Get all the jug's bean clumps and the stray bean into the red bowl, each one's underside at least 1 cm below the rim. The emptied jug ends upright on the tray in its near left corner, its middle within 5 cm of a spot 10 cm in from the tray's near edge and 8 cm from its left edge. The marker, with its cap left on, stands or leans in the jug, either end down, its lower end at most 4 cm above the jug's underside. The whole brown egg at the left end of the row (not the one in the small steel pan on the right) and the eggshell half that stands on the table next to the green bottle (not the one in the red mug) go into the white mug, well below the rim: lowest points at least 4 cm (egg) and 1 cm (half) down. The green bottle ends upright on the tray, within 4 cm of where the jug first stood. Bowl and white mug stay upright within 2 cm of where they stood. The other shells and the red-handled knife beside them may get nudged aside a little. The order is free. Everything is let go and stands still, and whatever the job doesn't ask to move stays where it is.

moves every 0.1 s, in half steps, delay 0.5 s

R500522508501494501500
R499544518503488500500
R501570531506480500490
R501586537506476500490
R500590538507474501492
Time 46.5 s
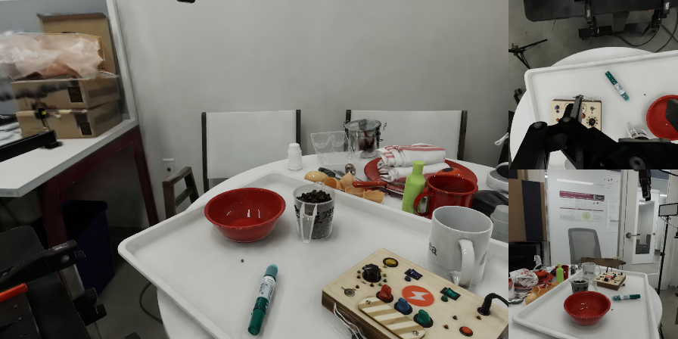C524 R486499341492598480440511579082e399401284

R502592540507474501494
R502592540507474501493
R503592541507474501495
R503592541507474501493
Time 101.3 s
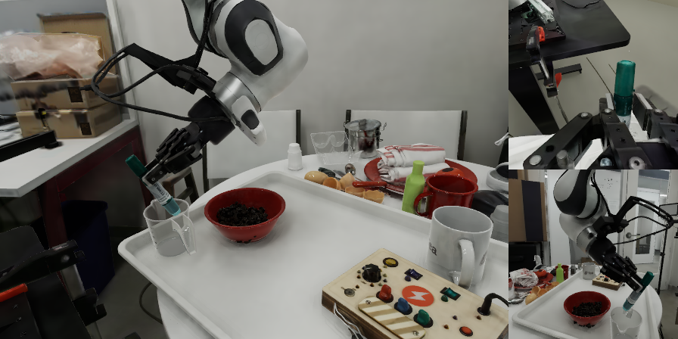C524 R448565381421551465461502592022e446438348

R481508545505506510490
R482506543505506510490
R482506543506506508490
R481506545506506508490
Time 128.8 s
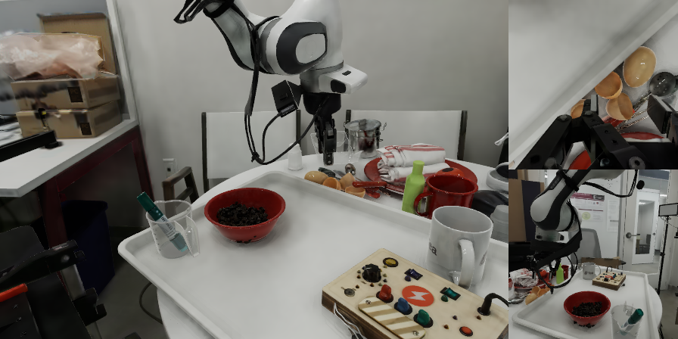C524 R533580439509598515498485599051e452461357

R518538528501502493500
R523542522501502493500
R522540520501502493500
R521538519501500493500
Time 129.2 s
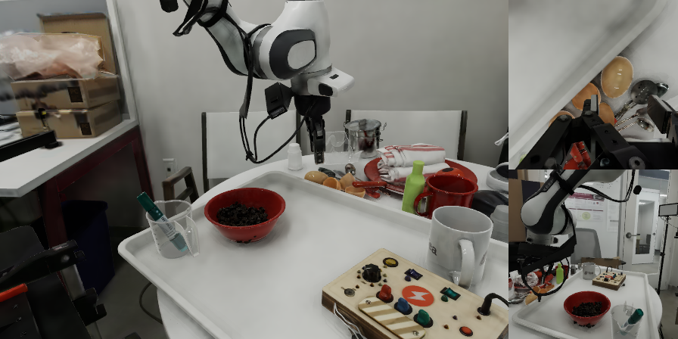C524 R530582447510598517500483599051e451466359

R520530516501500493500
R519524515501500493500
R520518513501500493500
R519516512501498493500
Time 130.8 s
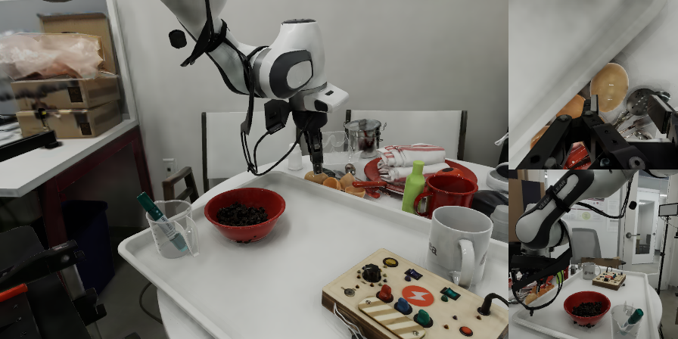C524 R531590451513598517501482598051e451477360

hold
hold
hold
hold
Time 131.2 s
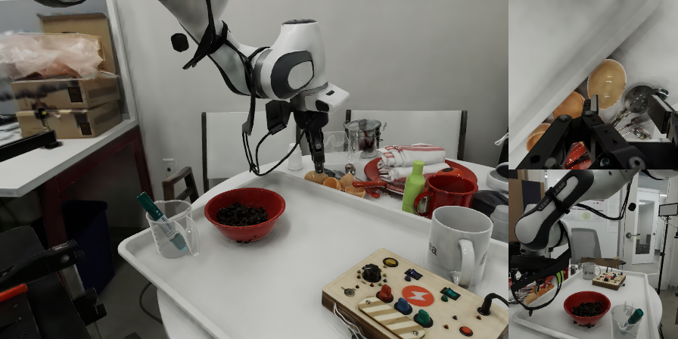C524 R533591451514597518501482598051e451478360

hold
hold
hold
R499506499
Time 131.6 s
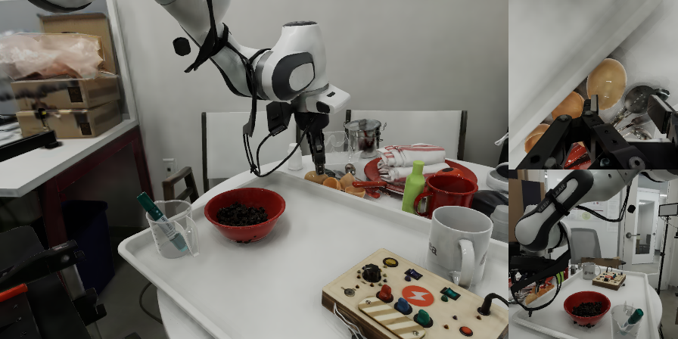C524 R533591451514597518501482598051e452479360

R496514499500496500500
R496520502499494499500
R497526503
R499530507
R499530510
R500524511
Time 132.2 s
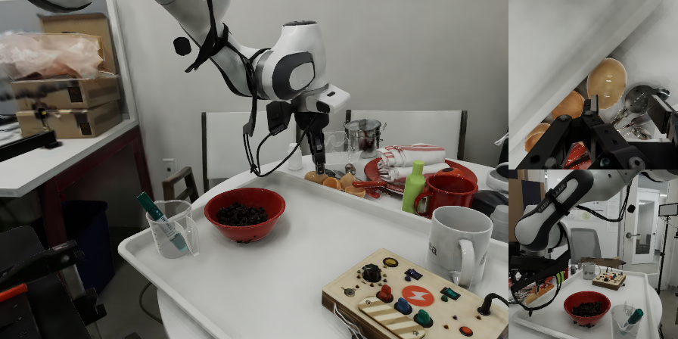C524 R533591451514598517500483598051e452480360

R503522511
R503520511
R503520511
R503522511
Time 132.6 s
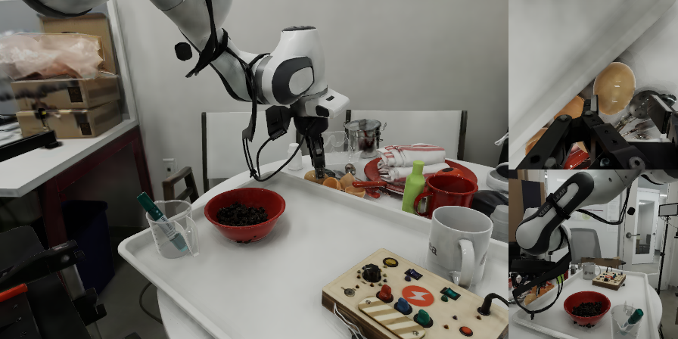C524 R532595451514598516499484599051e452482360

R503518511
R502512510
R502508510
R500504508
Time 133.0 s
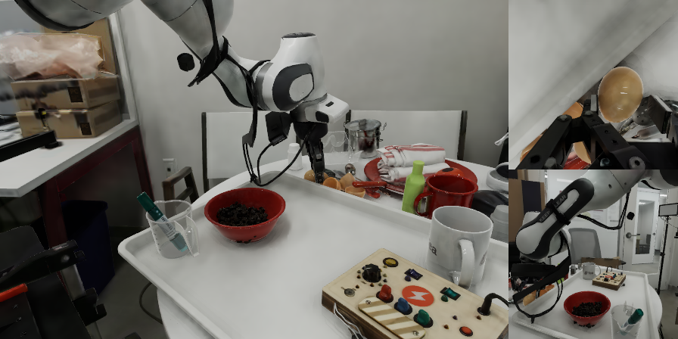C524 R532597451514598516498484599051e452485360

R500502508
R500502506501500501460
R500502506501500501460
R499502504501500501460
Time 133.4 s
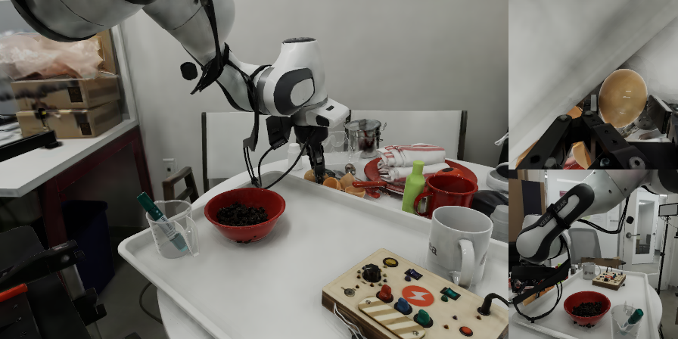C524 R533599452514598516498484599051e452488359

R499504501501500501460
R499504501501500501460
R497504500500500500460
R499504499
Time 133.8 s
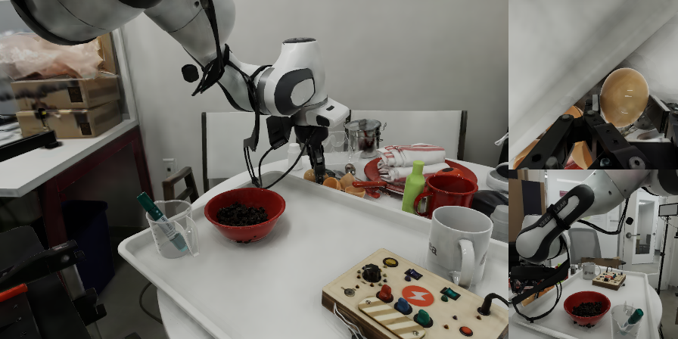C524 R533599452514598516498484599045e453489359

R499504499
R497504497
R499504499
R499502499
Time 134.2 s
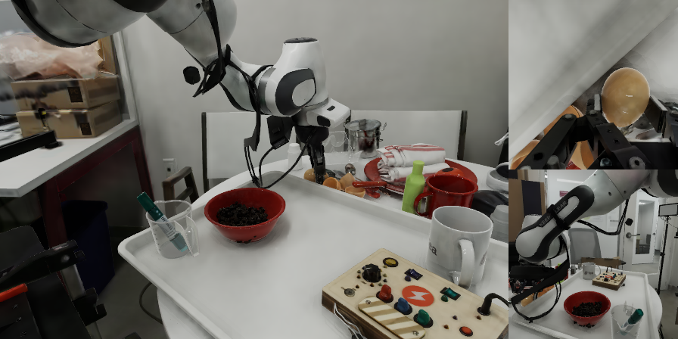C524 R533599453514598517498483598045e453489359

R499502499
R499502499
R499502499
R499502499
R499502499
R499502499
R499502499
R499502499
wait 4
R496478496
R494452495
R493420493499494501490
R493390493497490500490
R509382470496482502490
R518388443494478503490
R516414433493478505490
R518432416493478507490
R518444410493478507490
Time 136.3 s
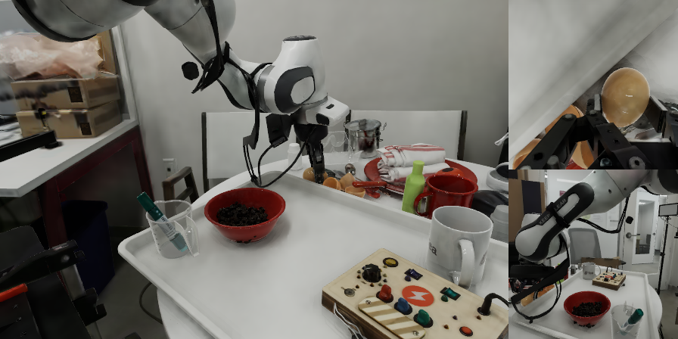C524 R533595453514598517497484599045e453485359

R520448404495476509490
R513452424496480507490
R514450426497480506490
R515450424497478506490
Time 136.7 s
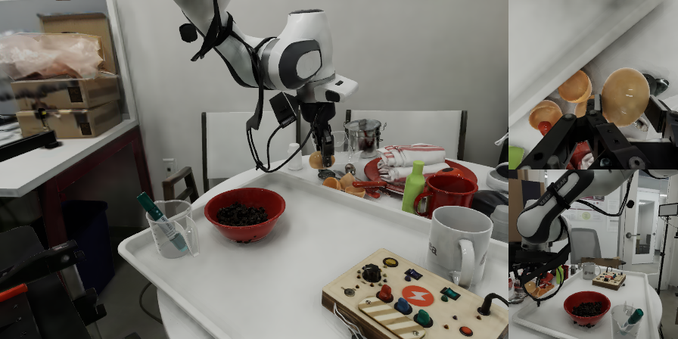C524 R537585447514598515489487598045e454474358

R518448416497476506490
R514452432500480506490
R517452426500480506490
R518452424499480504490
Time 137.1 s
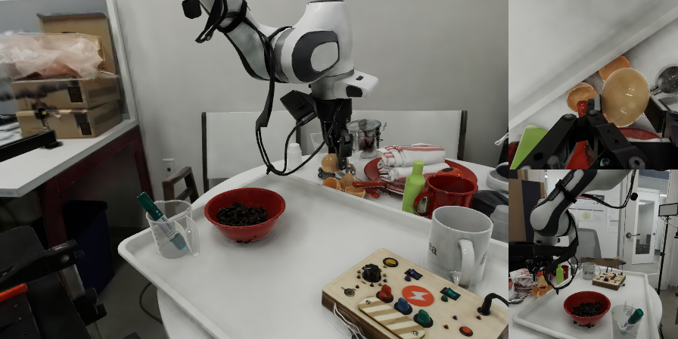C524 R543583433510599512480491598045e457466354

R524452416499478504490
R516454433499482504490
R517454429500480506490
R518454424500478506490
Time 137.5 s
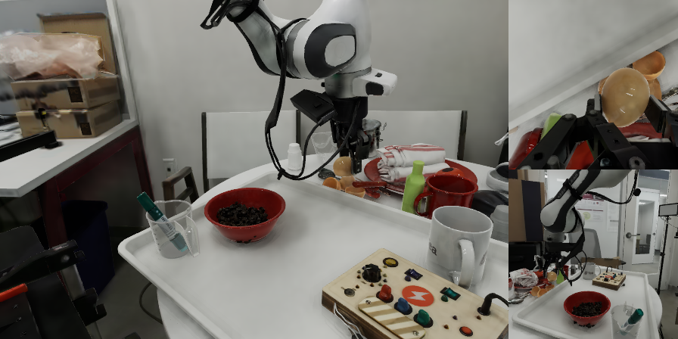C524 R547581422508599510473493596045e460461350

R521452416500478506490
R516454430500482506490
R517454429499480504490
R518454427499478504490
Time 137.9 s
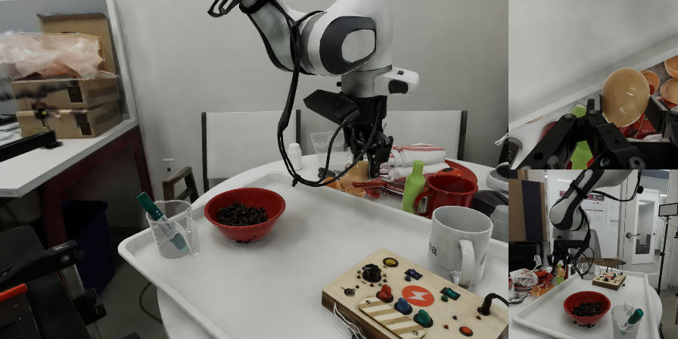C524 R552579413507599508467495594045e463458347

R522454420499478504490
R516456436500482506490
R517456431500482506490
R520456428500480506490
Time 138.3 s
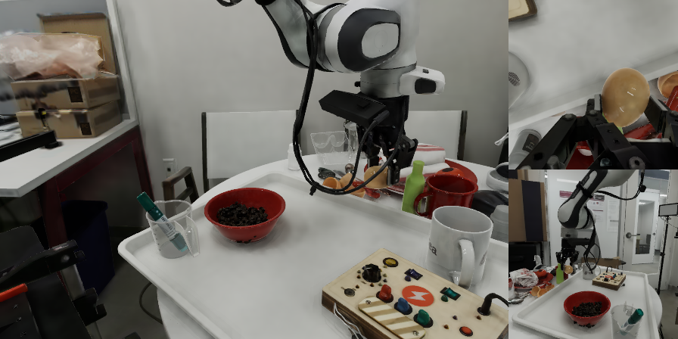C524 R557578402505600506460496591045e466455342

R522456420499476504490
R516458439500482503490
R519458436500482503490
R519458433502480504490
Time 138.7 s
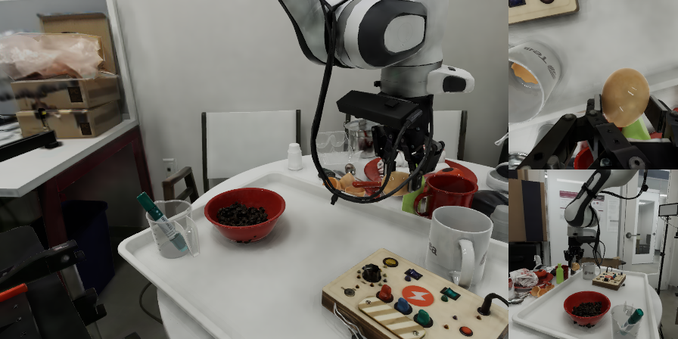C524 R561577391504600504453498588045e469453338

R521458427500478506490
R524460424500478506490
R523462428500478503490
R520466440500482503490
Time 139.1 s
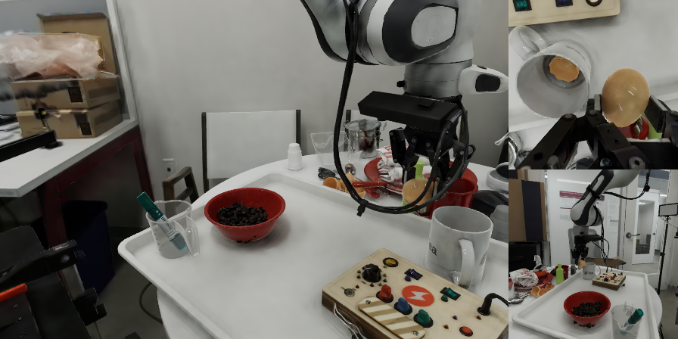C524 R566575380503600502447500585045e471452334

R511482461501484501490
R504490481503488503490
R498496496503488503490
R499496501504490501490
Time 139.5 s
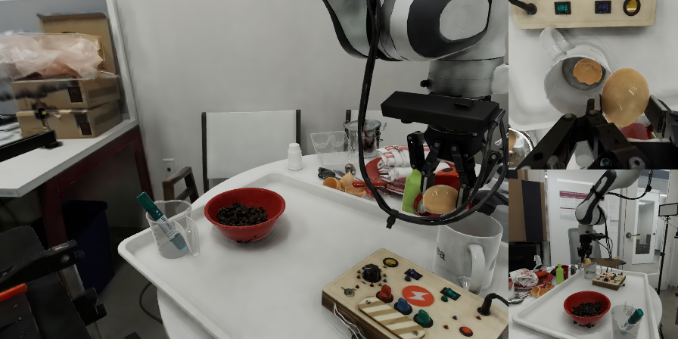C524 R570574369501600500440501580045e473451330

R501498501503492500490
R501504501504494501490
R501510501504494501490
R503516503504494501490
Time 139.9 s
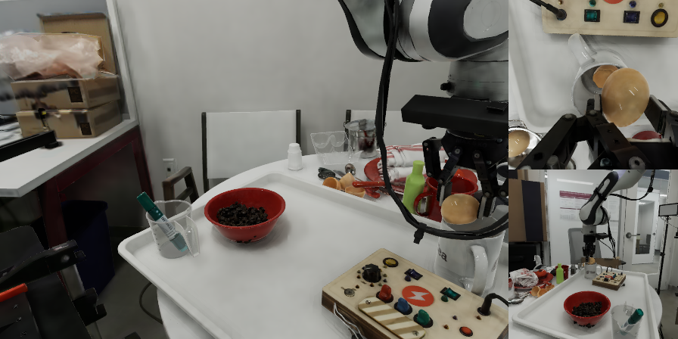C524 R572575364500600498436501577045e475451327

R503518503504494501490
R507508504504494498490
R510498504504496498490
R509498502504496498514
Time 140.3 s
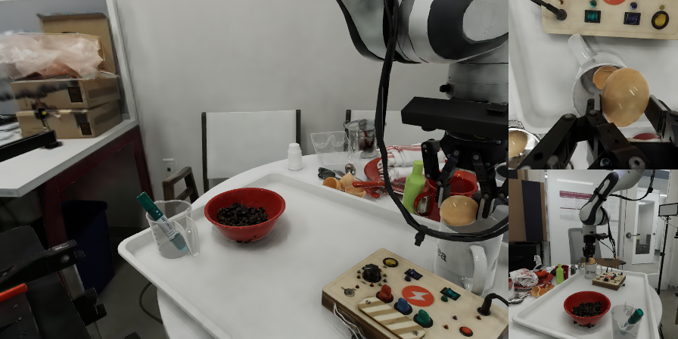C524 R572575364500600498436501576045e475451327

R509498502504496498508
R509498502504496498508
R509496502504496498500
R513490504506496497500
